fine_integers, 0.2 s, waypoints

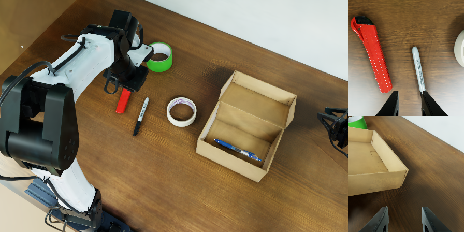R 535 -162 102, 38 85 -37, 88 -45 -14, 33. L 350 335 121, 24 -1 -97, 6 -100 2, 22. Camera 1 10 811, 41 23 -88, 49 -87 0
53521,-16212,10179,-18875,-10321,-11673,3277,34990,33501,12083,31012,914,3771,2186

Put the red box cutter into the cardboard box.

53506,-16196,10202,-18863,-10321,-11674,3354,34322,37993,11446,31089,5298,3767,2115
